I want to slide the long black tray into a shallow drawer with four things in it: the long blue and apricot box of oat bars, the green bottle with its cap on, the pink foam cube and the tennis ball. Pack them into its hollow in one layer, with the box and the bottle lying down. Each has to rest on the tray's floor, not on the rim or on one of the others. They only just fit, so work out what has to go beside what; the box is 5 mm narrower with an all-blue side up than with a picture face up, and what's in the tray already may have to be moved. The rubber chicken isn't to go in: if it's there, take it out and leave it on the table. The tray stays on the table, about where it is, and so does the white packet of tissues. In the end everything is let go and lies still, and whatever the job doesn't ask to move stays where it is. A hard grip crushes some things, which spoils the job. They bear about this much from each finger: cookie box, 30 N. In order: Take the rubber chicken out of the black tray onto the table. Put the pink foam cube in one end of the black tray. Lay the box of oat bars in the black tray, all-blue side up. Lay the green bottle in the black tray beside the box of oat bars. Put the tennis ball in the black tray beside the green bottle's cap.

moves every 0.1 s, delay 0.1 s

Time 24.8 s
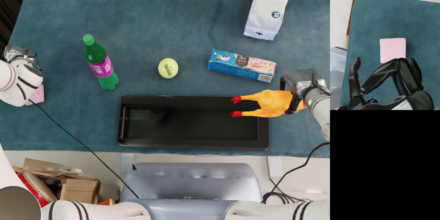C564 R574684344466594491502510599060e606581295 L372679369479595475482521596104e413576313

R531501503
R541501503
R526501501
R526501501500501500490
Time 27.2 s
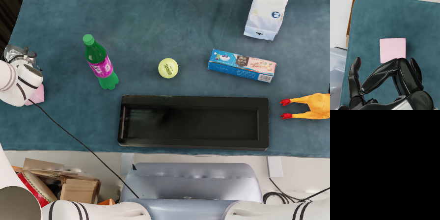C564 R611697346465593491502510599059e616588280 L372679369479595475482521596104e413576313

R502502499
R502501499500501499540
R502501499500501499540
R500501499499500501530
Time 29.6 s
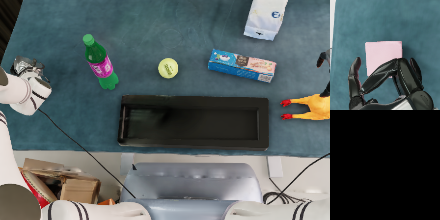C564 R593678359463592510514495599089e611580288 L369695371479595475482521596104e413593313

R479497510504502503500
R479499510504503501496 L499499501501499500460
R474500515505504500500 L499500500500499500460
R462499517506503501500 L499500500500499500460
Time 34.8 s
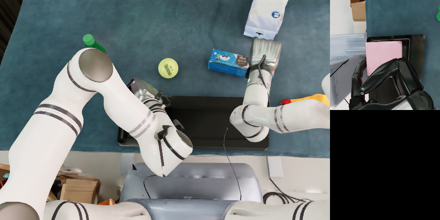C564 R553687382471587540530469590089e575617307 L463683340473595482506521598070e460599317

hold
L501507501
L502513501
L502515499
L502512499
L501507500
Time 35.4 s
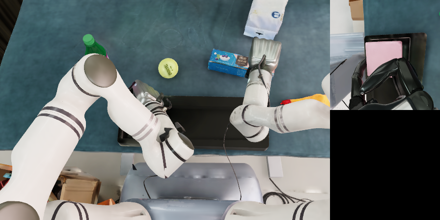C564 R553687382471587540530469590089e575617307 L464688340474595482506520598070e461601316

L501506500
L500506501
L500507500
L500507500
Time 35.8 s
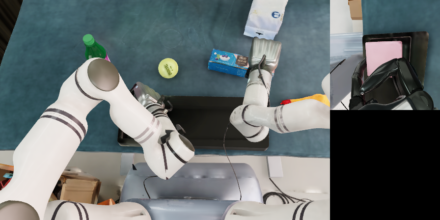C564 R553687382471587540530469590089e575617307 L464691340474595482506520598070e461603316

L500507500
L500506500
L500503500
Le504497500
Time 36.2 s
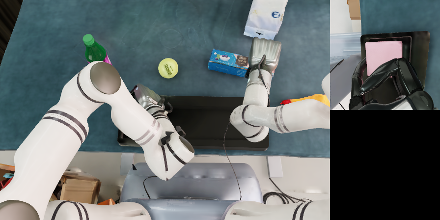C564 R553687382471587540530469590089e575617307 L464692340474595482506520598070e462604315

L501501500500500500528e504497500
L501500500499501500528
L500500500500501500522
L500500501500500500505
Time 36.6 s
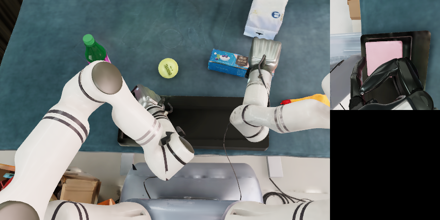C564 R553687382471587540530469590089e575617307 L464692340474595482507521598085e462604315

hold
hold
hold
hold
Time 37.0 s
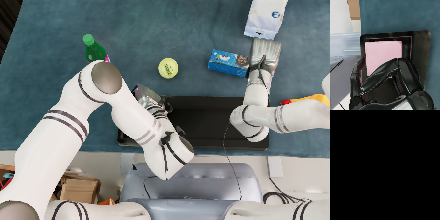C564 R553687382471587540530469590089e574617307 L464692340473595482507521598086e462602316

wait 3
R497509503 L503486502
R494517507 L505471504500499499500
R494513504 L504478504
R494515506 L497486499498494494500
R493522509 L492487494495490489500
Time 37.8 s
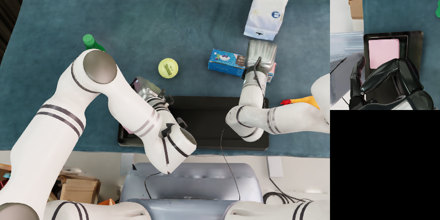C564 R551693384471587540530469590089e569621306 L465684340478595479504523597086e458596318

R491522508 L488486495495487487500
R493517507 L488490493495487486500
R497509504 L488491493496487486500
R499503501 L487491494496486486500
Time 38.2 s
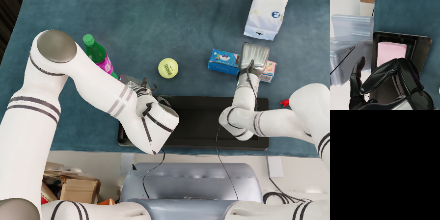C564 R548700387471587539530469590089e563625304 L460679338501596470492530595086e443589320

R500500500501500500460 L488492495497486486505
R500500500501500500460 L488492497499486486505
R501500500500500500460 L488494499501487486500
R502500500500501500460e497496503 L487495502503487486500
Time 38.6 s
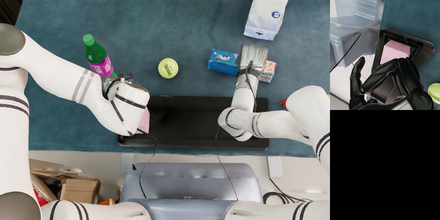C564 R548700387470587540530469590050e562626303 L454676337526592471479535591088e427584318

R501500500500501500460e496496503 L488496504504488487500
R500500500500500499460 L490497506504490489500
L492498505504492492500
L494498505504494494500
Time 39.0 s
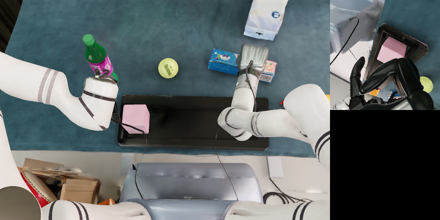C564 R548700387471587540530469590050e561625304 L450675339545587481471535589088e415583314

L496499504504496495500
L496499505504496495500
L495500505503496495500
L495499505503495495500
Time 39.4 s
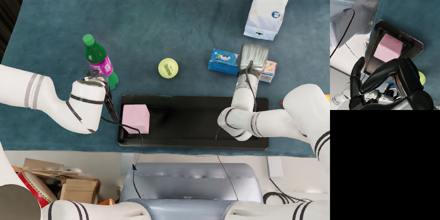C564 R548700387471587540530469590050e561625304 L448674340552585487468533589088e409584311

L497499503503497496500
L499499502
hold
hold
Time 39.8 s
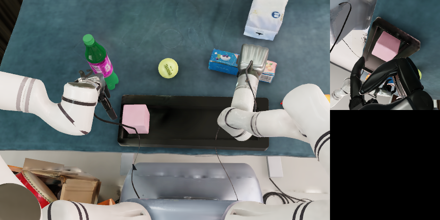C564 R548700387471587540530469590050e562623305 L448674341555583491467532589088e405584309

hold
R497488495498499501490 L494500506503497497500
R493476491497499501490 L489501511506494494500
R482471477492498503490 L483501516510490491500
R469474462487496504490 L480501519513488488500
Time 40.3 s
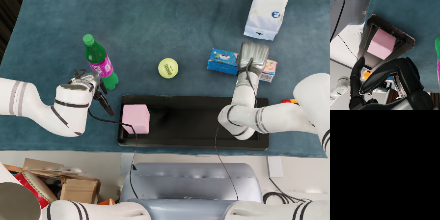C564 R545693382469589534530475592050e566618308 L444674346563578503462528588088e400587304

R462474454484495505490 L478501520514487487500
R462474452483495505490 L479502519515487487500
R460479452481495506490 L482502518517488487500
R460484453478494506490 L484503516517489487500
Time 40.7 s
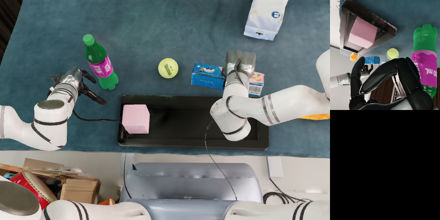C564 R529685362461592507524502597050e569607313 L436674355574559532449518584088e391595292

R462490457476493506490 L486502514517490487500
R463495461476493505490 L487502513518491487500
R466500463476494505490 L488503513518491487500
R467503466476494504490 L488503512518491488500
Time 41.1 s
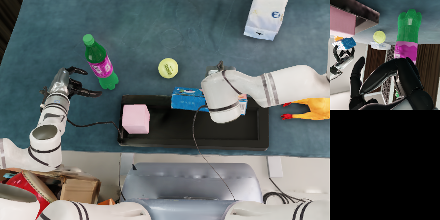C564 R514684344456585470512539591050e567601316 L430675362577530556439509579088e387609278

R470504470477495503490 L490502511518493489500
R470503471479496503490 L492502511517494490500
R477502479484497502490 L494502508513496493500
R483502485489498502490 L497502506509497496500
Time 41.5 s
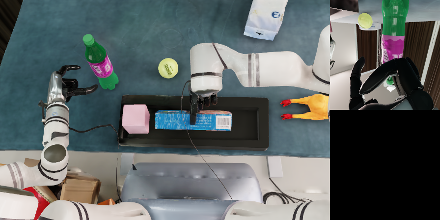C564 R503686332457570443504565576050e561600317 L427675366574503567433502574088e390621268

R491501494495499501490 L498501503504498499500
R496499499
R498499502
R499499501
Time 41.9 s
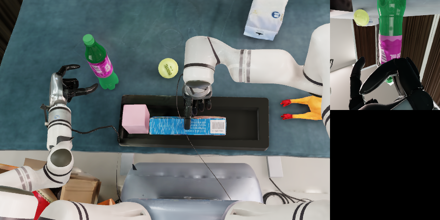C564 R501686331457567440504568573050e559601316 L426676367573500568432500573088e393625267

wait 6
R498511499
R497520498
R500518497
R501515499
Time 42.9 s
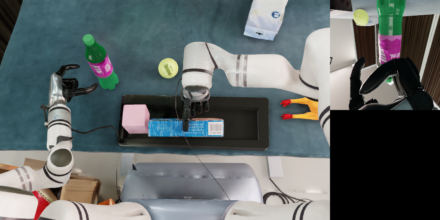C564 R500691330457567439503568573050e558603316 L426675367573500569431500573088e393625267

R501515500
R501512499
R501506499
R501502500
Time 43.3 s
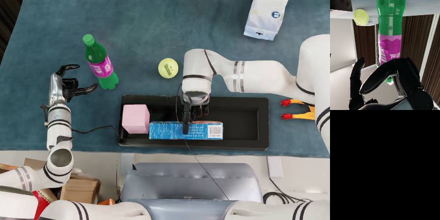C564 R500695331457567440503568574050e557605315 L426675367573500569431500573088e393625267

R501501500500501500530
R501501500500501500530
R501501499500501500523
R501501499499500500507
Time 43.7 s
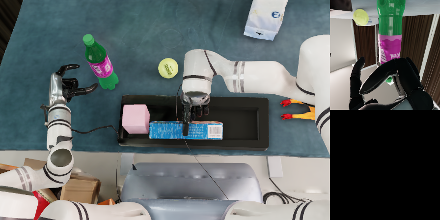C564 R500695331457567440503568573067e557606315 L426675367573500569431500573088e393625267

R501501499499500500505
hold
hold
R500500504
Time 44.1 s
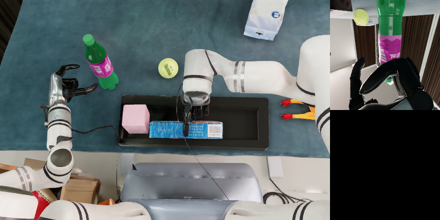C564 R500695330456567440503568573068e557606315 L426675367573500569431500573088e393625267

R500499507
R499498508
R499498507
R499498507
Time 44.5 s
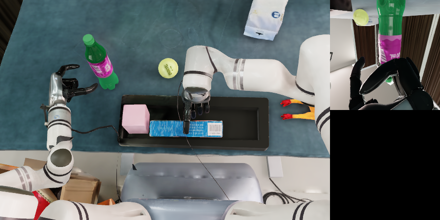C564 R501695333456567440503568573068e557605315 L426675367573500569431500573088e393625267

R499498507
R499498506
R499499504
R499499502
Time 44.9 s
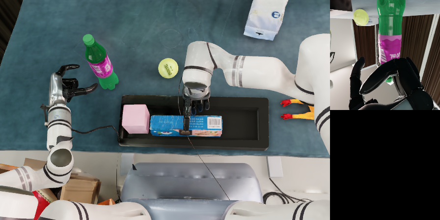C564 R501695335456567440504568573068e556605315 L426675367573500569431500573088e393625267

hold
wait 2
R499499495
R499499492
R501500491
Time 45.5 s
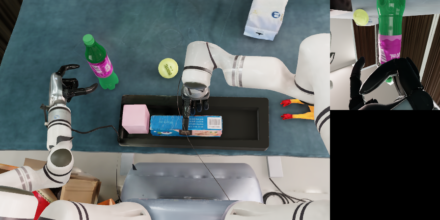C564 R500694334456566440503568573068e557605315 L426675367573500569431500573088e393625267

R503501493
R503501493
R502501493
R502501493
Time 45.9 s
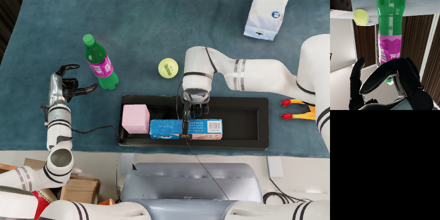C564 R500695331456566440503568573068e557605315 L426675367573500569431500573088e393625267

R502501494
R502501496
R502501498
R502501498
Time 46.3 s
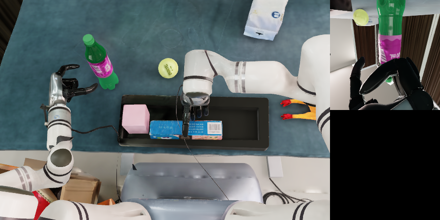C564 R500695330456567440503568573068e558605315 L426675367573500569431500573088e393625267

R502501498
R502501498
R501500498
R501500499
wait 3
R500488505 L499506508
R500475512 L498513516
R508471517502501502500 L508510520
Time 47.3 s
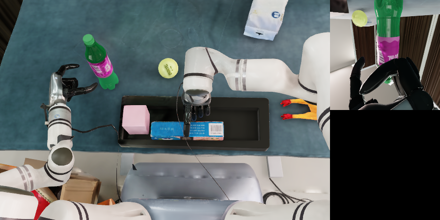C564 R502689331457566439503569573069e560602316 L426678371572500569431499572088e395626270

R517473518502502503500 L517504521
R517481513 L515500516
R518489513502503503500 L509500510
R525494514502503504500 L507501508
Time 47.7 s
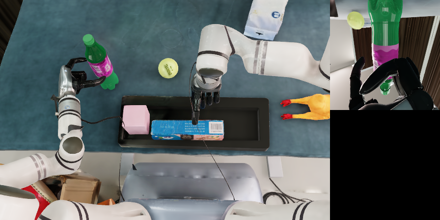C564 R509683335454566440503568573069e568598316 L431679376573500569431499573088e398628275

R533495517502504504500 L509500509
R519496513502502503500 L505500506
R519496513502502503500 L502500503
R524494515502502504500
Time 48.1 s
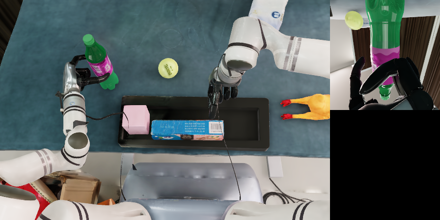C564 R522682339450565443503568574069e580597312 L433679378573500569431500573088e400629277

R533494518502504503500
R519495513502502503500
R519494513502501503500 L500500501500500500460
R524492515503501503500 L500500500501500500460
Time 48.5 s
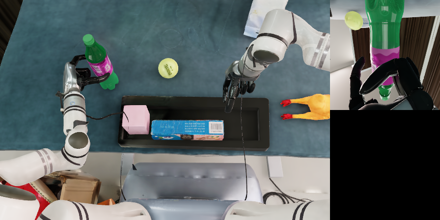C564 R533680343447564444503567574069e590596308 L433679378573500569431500573064e400629277

R532492519504503502500 L500500500500500500460
R520494513503501501500 L500500500500500500460
R519492514 L500500500500500499460
R525489516504500501500 L500500500500500500460
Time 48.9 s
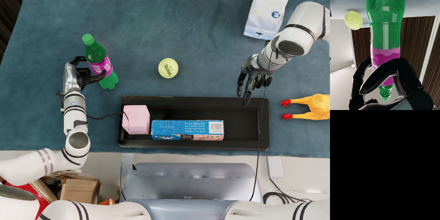C564 R541678345447564445502566575069e596594305 L433679378573500569431500573059e400629277

R533488520505501500500
R520492513503500500500
R519491515504501500500
R526488516505499499500
